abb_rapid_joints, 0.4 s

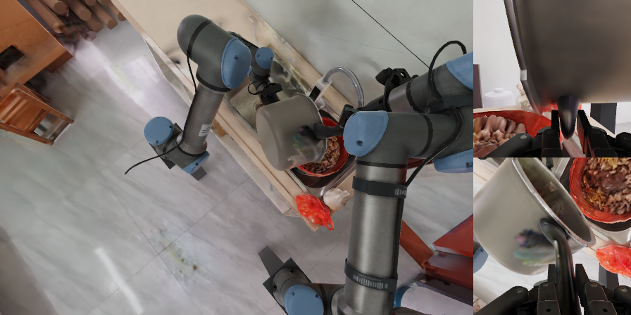R joints -43 -97 -64 -108 109 16, 398 -50 1177, -23 22 -95, 47 -83 -30, 21. L joints -79 -126 -106 -136 29 -175, 411 105 839, -30 -95 7, -95 31 2, 19. Camera 27 -29 1819, 14 17 -97, 76 -65 0
T_ROB_R: MoveAbsJ [-43.1,-97.5,-64.2,-107.9,108.6,15.7], vmax, fine, tool0;
T_ROB_R: g_MoveTo 20.8;
T_ROB_L: MoveAbsJ [-79.2,-126.1,-106.2,-136.1,28.6,-174.5], vmax, fine, tool0;
T_ROB_L: g_MoveTo 19.3;

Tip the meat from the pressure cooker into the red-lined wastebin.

T_ROB_R: MoveAbsJ [-38.8,-96.5,-64.9,-106.2,104.9,17.4], vmax, fine, tool0;
T_ROB_R: g_MoveTo 0.3;
T_ROB_L: MoveAbsJ [-77.0,-125.0,-107.7,-135.7,28.6,-170.5], vmax, fine, tool0;
T_ROB_L: g_MoveTo 0.0;
